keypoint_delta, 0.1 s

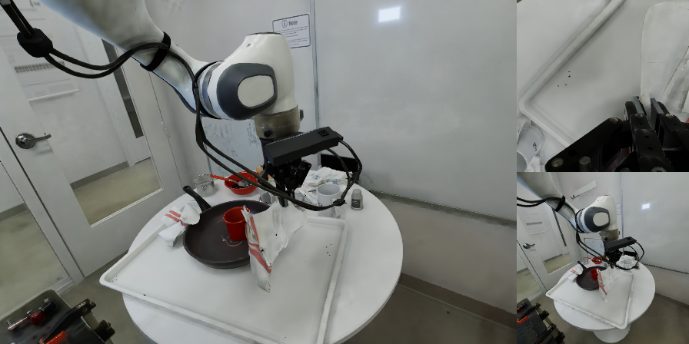R 17 337 523, 2 100 -1, -93 1 -36, 10. Camera 584, -6 43 90, 99 15 0

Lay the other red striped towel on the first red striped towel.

R449455491487500499507499502
